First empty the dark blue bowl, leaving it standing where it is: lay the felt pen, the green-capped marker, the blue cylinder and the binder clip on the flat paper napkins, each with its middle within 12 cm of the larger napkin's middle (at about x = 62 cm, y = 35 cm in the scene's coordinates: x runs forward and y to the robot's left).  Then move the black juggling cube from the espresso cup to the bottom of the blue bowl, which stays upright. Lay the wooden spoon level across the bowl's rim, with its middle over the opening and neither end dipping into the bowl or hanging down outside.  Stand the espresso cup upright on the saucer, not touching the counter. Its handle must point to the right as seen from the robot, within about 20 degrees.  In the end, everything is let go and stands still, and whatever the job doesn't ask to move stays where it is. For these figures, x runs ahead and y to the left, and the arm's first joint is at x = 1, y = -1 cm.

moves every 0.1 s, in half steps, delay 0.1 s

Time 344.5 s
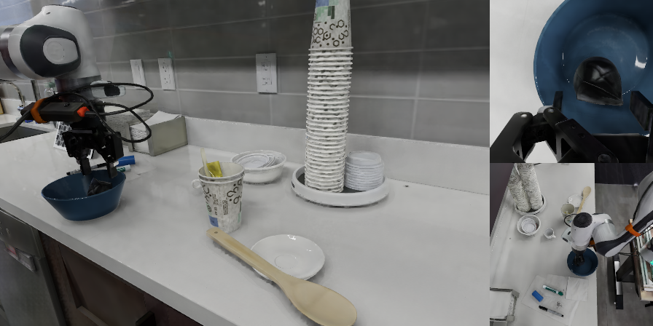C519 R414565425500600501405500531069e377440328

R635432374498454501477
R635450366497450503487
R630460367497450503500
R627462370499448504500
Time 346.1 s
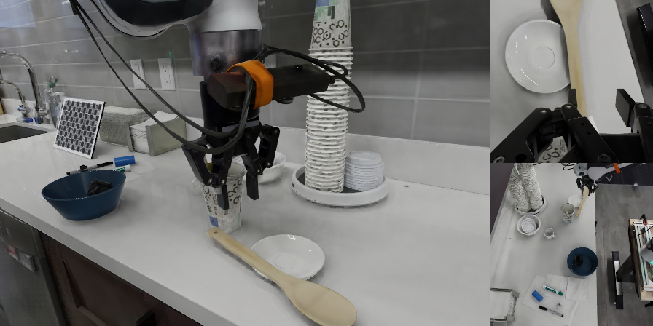C519 R497554355501600500416501445045e392442316

R553558481499478502500
R530534496501486502500
R516510500502490501500
R512498501502492501500
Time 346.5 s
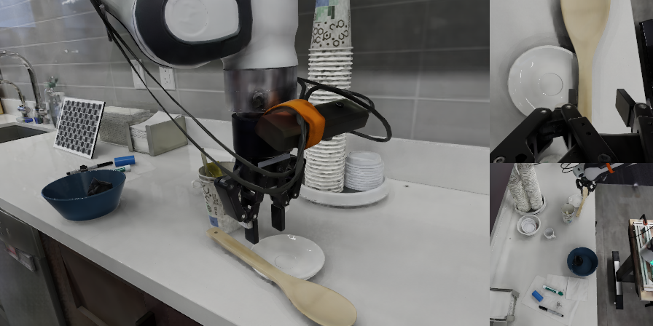C519 R504563351500600499421500439045e401446317

R511496499502492501500
R507498498502492501500
R505500497
hold
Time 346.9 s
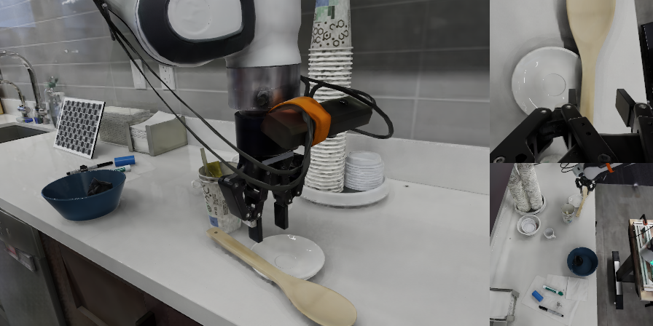C519 R505563350501600500423500437045e401446317

hold
R498502506
R498502506
R497500503
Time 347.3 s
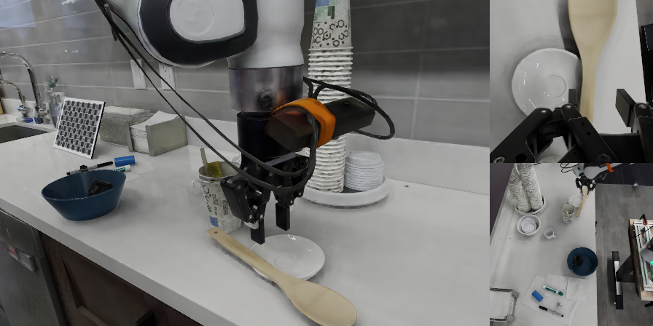C519 R505563350501600500424501435045e402446317

hold
hold
hold
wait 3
R499520504
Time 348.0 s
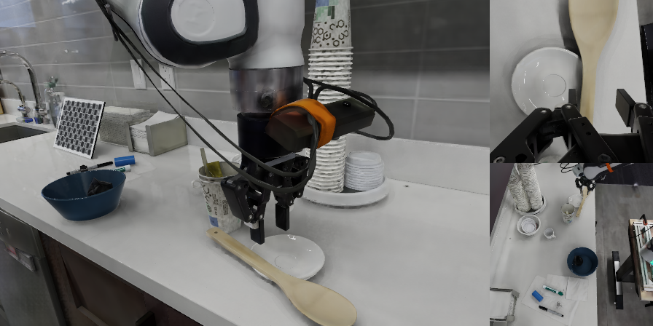C519 R505563350500600500424500435045e403447317

R500544508500504500500
R499568510
R499586512
R499580512
R500564508
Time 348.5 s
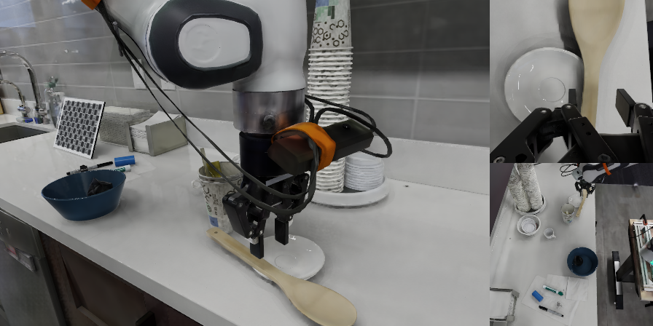C519 R505571351498600500424499435045e406449318

R500546506499504496500
R501534504499504496500
R498520501499504496500
R494512500497504495500
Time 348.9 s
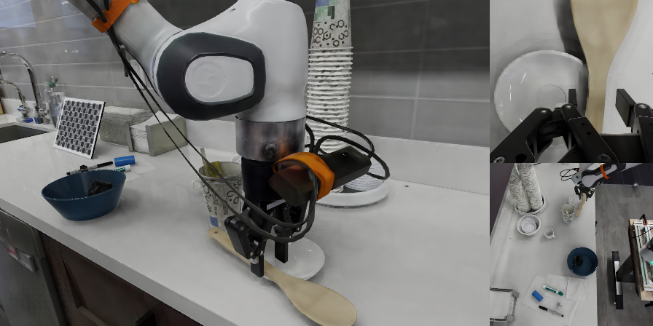C519 R505578352497600501424499436045e409451318

R494506500498504493500
R496504501498504493500
R496504501498502493500
R496502501498502493500
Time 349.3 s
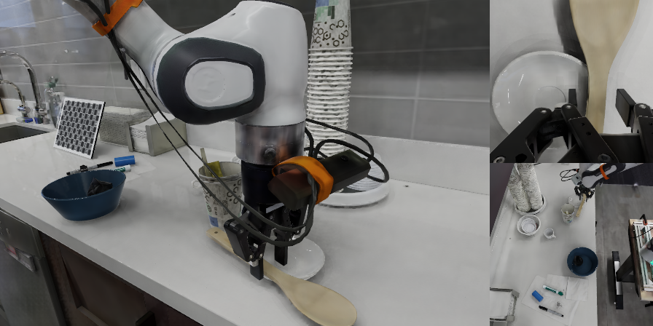C519 R504579352498600501423499436045e410451318

R496502501497502495500
R496502501497502495500
R494500498497502495460
R494498498497502495460
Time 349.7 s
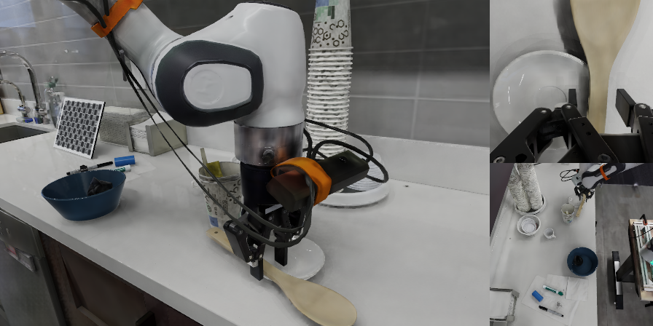C519 R504580352499600501423500437042e409451319

R495496495499500498460
R498494493498500499469
R500494494500500500479
R502496494500500500482
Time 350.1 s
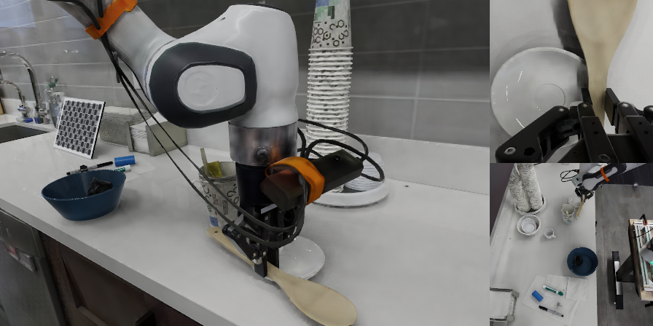C519 R504579352500600500423500437019e409451319

R501498496500500500482
R500500500500500500482
hold
hold
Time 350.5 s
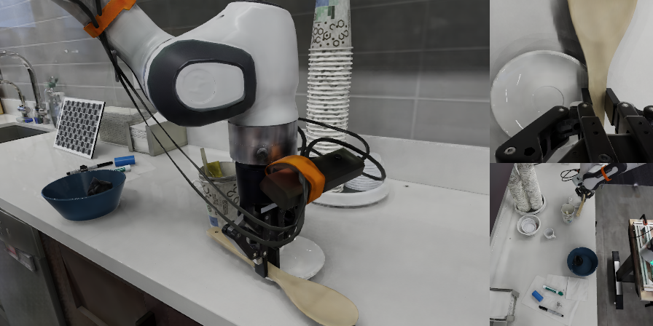C519 R504579352500600500422500437019e408450319

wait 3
R499476498
R495450497
R470408503
R442376509
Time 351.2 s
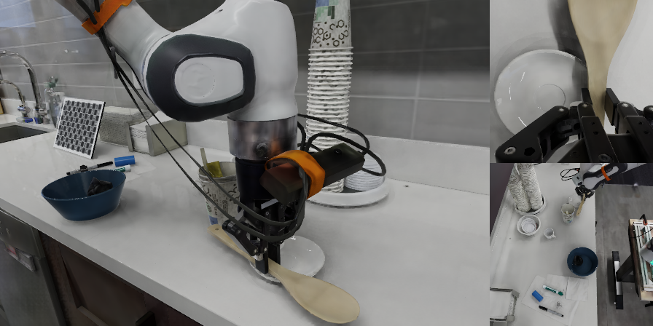C519 R504576352501600500422501437019e406449318

R399370529
R365376547
R338406571
R325432582
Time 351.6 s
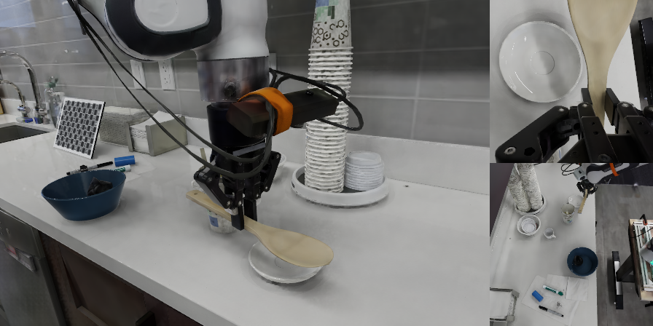C519 R491557357501600499423501436019e390442316

R323460592
R327480597
R333490599
R337494600
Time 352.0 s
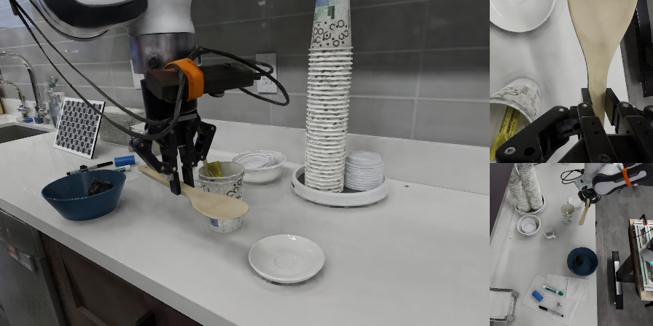C519 R469552370501600499423500436019e375438315

R343496601
R345494602
R348496605
R350498605
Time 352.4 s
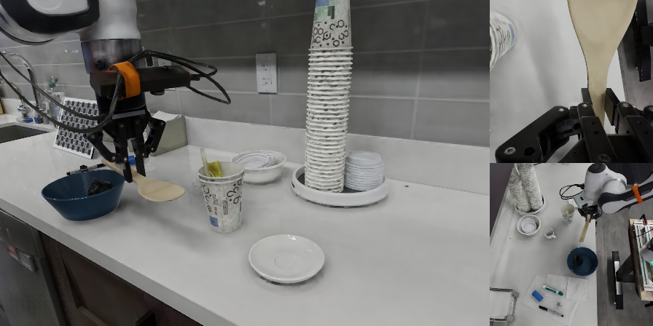C519 R446552386500600499423500436019e365437314

R350504605
R352508608
R356514613
R359520618
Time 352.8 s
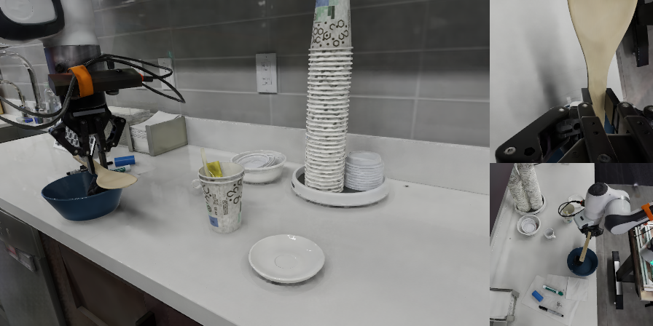C519 R423554401501600499423500436019e359437314

R381538607
R400554596
R440558571503502505490
R473556549
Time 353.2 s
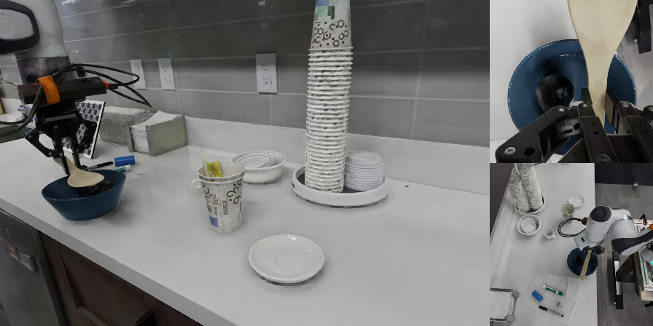C519 R404558414502600500423502436019e360437317

R493546533
R501538527
R502524523
R503512521
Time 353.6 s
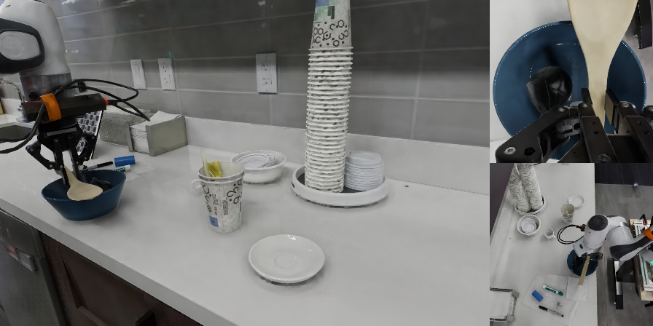C519 R402566416501600500423500437019e365438321

R503504519
R503498519
R500496515500500500518
R500496506499500502518
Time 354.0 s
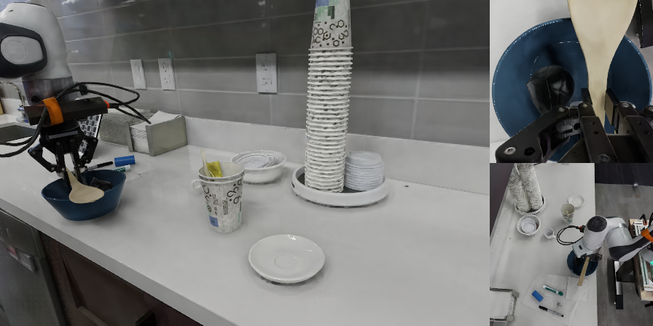C519 R402567418501600500423501437019e366438323

R499496502499500502518
R501498498499500502510
hold
hold
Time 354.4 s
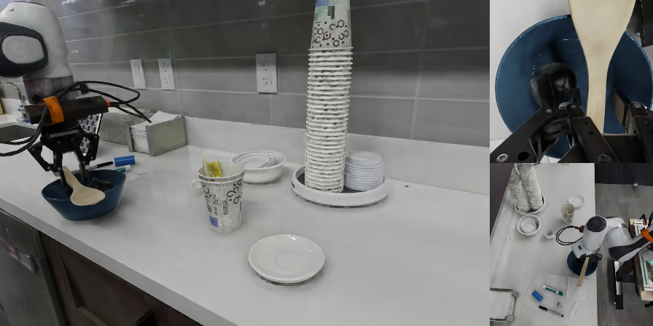C519 R402566418501600500422501437037e366438323

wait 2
R506474502499506502500
R512448503499510502500
R546438512499536502500
R575436520499560502500
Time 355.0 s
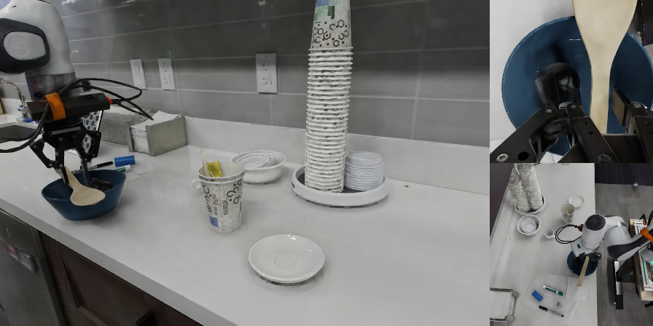C519 R404563419501600501419501441037e367438323

R605454526499580502540
R622474530497590503540
R630494534497594503540
R632506539497596505537
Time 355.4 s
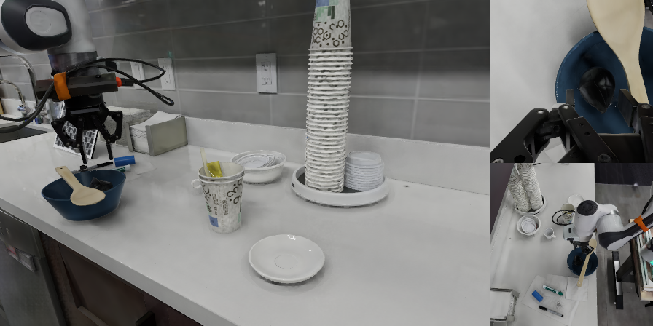C519 R418555423502600502404503473054e370439324

R631512543497598505528
R631512545497598505518
R631510545497598505509
R631508545497598505500
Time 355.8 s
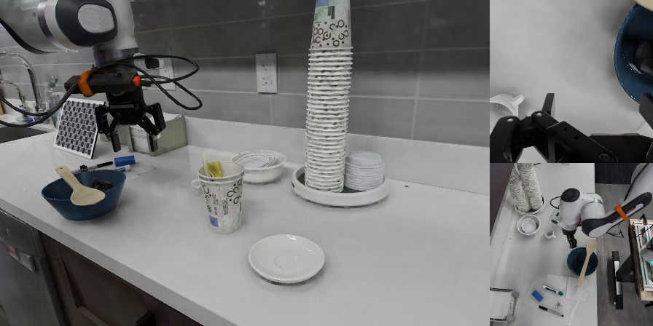C519 R438555428502600502403501523086e383442330

R633508545495598505500
R633510545495598505500
R626516546495594505500
R622522547495592503500
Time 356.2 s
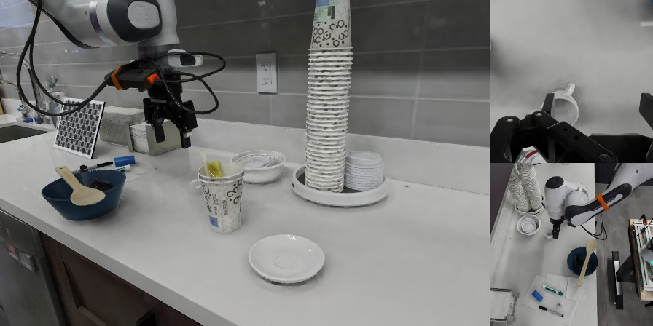C519 R458554433501600503426499567086e396448336

R597542540493574502500
R574558534491556502500
R539552523491534502500
R519538515492518500500
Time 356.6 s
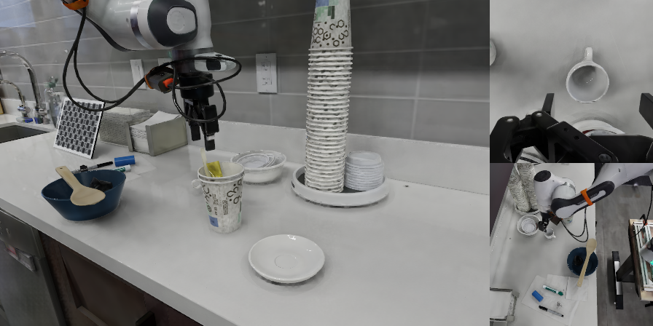C519 R472558438500600503455497589086e405456342

R504522507492508500500
R500510500492502498500
R499506496492502498500
R498508493492500498500
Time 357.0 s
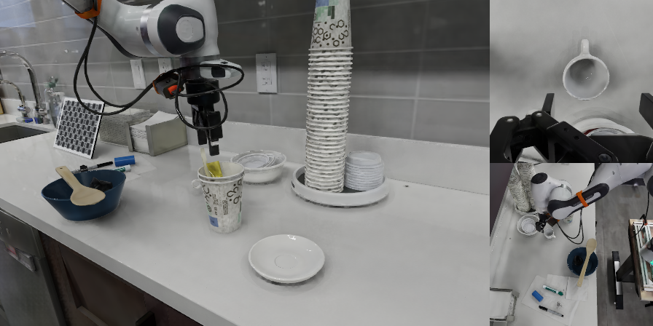C519 R474561440499600503460497591086e407459345

R497510495494500498500
R497508497
R501506498
hold
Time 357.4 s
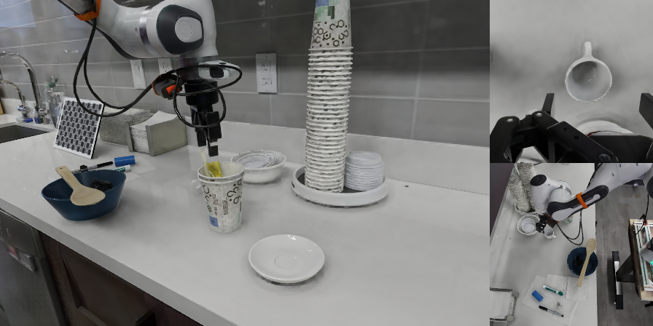C519 R474561439500600500460500592086e406459346

hold
hold
hold
hold
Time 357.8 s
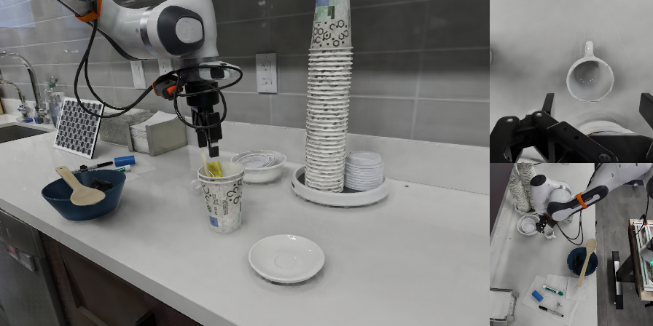C519 R474562439500600500460500592086e407460346

hold
R499524502500504500500
R501546504500508500500
R503572505500508500500
R504588507500508500500
R504580507502506499500
R504562507
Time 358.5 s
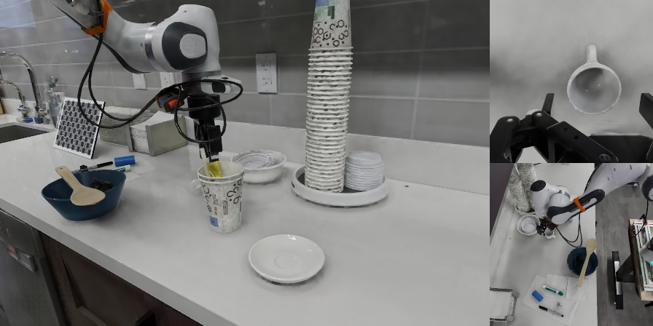C519 R474571439498600498463501593086e409463348

R502542507
R503530505
R499516502
R498508499
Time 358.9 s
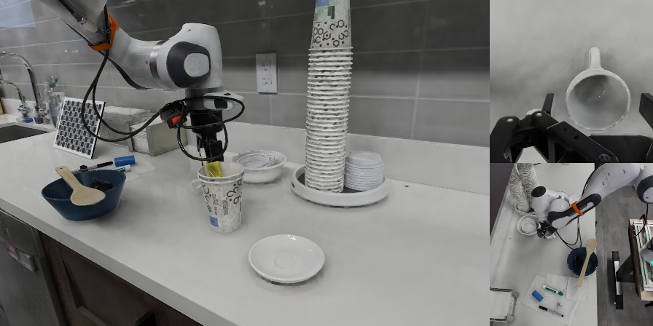C519 R474578440498600499464501593086e411466350

R499504498
hold
R497502497
R497502497
R497502497
R497500497
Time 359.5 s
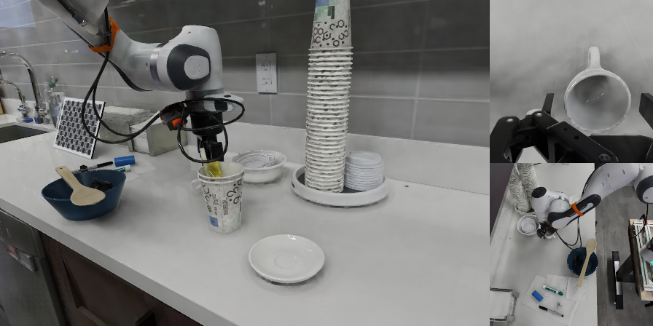C519 R474579440498600499464500593086e411466350

R497498495501502498460
R497494495501500498460
R497492495501500498460
R497492495500500500460
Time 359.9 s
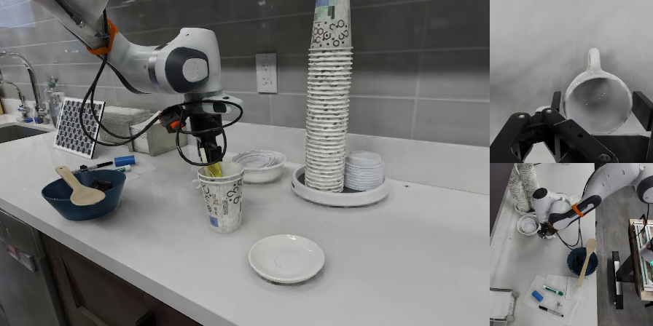C519 R474579440500600500465500594068e411466350

R499496498500500500460
R500498500500500500460
R499500502500500500460
R501500502
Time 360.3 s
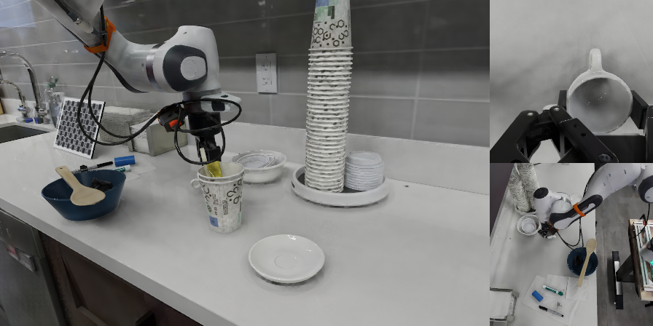C519 R474579439500600500465500594063e410464349

hold
R502474501500498500490
R502448499500496500490
R510402484500478500490
R513366468498460501490
R523342446497434503490
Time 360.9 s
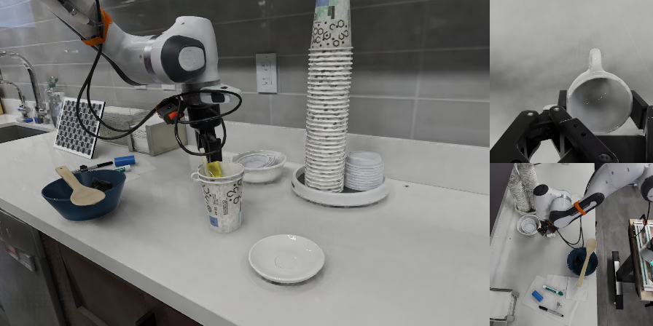C519 R475569438502600500459501591063e408461346

R526334432498418506490
R531348421500406508490
R533364416500402508490
R535394408501400511490
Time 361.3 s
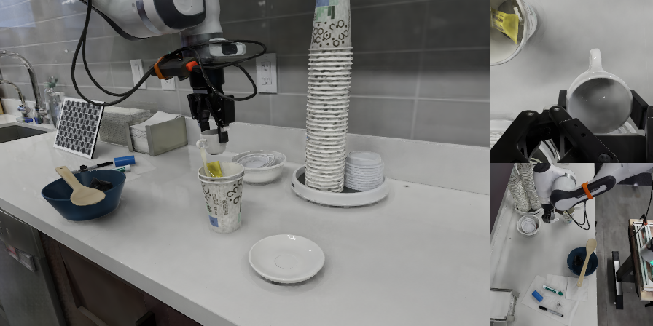C519 R481548428504600498430504571063e403454339

R538416403501398511490
R546446390501398511490
R551470379502396509490
R554494367502396509490
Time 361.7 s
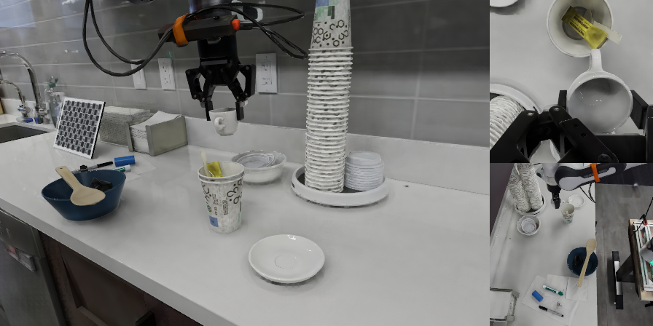C519 R489535412504600498405504530063e401449331

R553510361504396509490
R554516359504396509490
R558518360506396508490
R563518364507396506490
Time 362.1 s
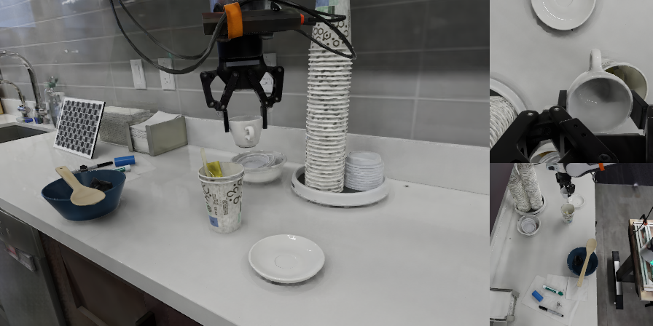C519 R499536389501600496402501480063e401447324

R565520364507398504490
R557556385507410504490
R550592406508422502490
R530632448508446502490
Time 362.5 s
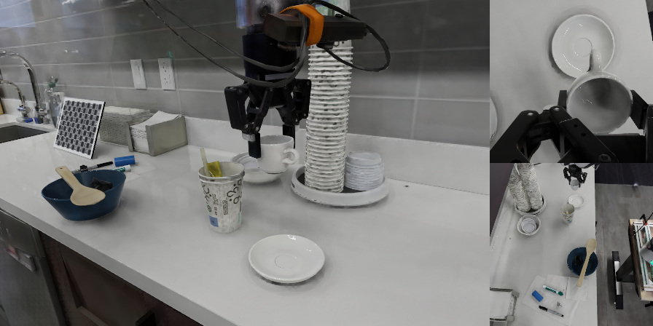C519 R510543365501600497424498435063e404448318

R517658484508466502490
R509646504506482502490
R510624511504488501490
R512574509504490499490
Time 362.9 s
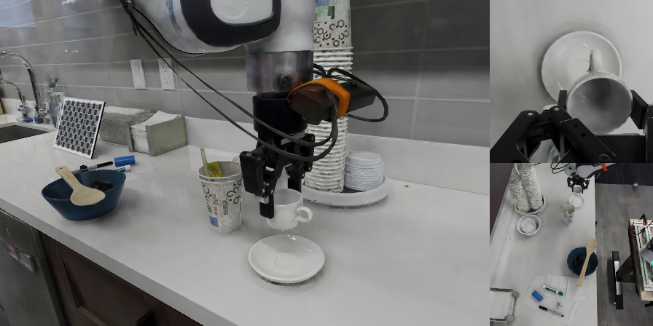C519 R510562361500600498431499427063e409450317

R516536508504492499490
R516510508504494499490
R516498508502494499490
R514498508502494499490
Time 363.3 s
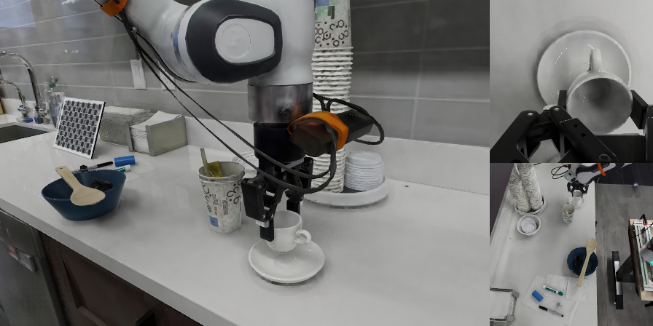C519 R510569362499600499432499427063e412453317

R514498508502494499490
R514498508502494499490
R513500507
R509502506
R505504505
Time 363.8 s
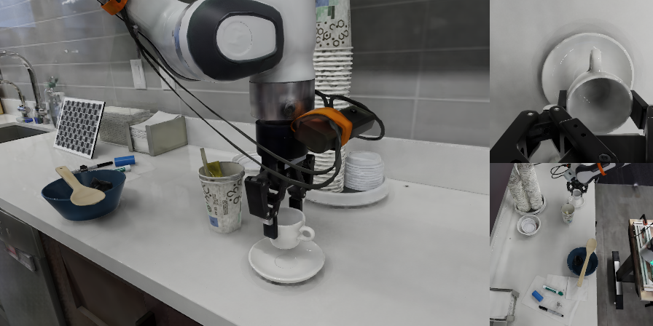C519 R511568362501600499434500425063e412453317

R501506504
R499504502
hold
hold
